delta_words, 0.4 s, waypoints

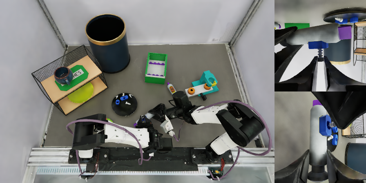R 48 893 352, -93 34 -16, -37 -81 45, 32. L 2 855 317, -11 68 72, -99 -2 -13, 13. Camera 965, -3 87 48, 100 3 0

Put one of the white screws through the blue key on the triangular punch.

R up 1 tipaway 0 close 32 L right 2 down 1 near 4 tipleft 1 close 13
